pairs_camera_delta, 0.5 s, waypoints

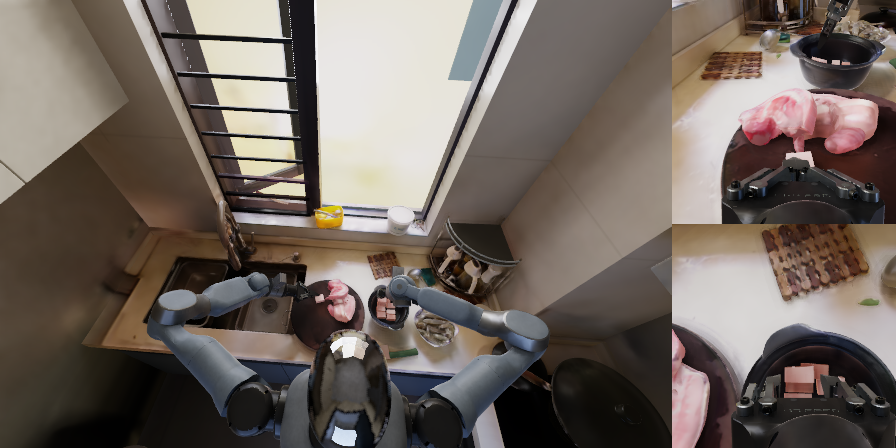R 218 330 1198, -5 36 93, 99 11 1, 44. L -83 330 1228, 80 28 53, 16 76 -64, 0. Camera 1433, 2 -64 -76

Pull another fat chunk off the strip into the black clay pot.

R: position x=+0 y=-8 z=-12 rotation rx=+0.1 ry=-0.1 rz=+0.0 grip=+1 | L: position x=+0 y=+0 z=+0
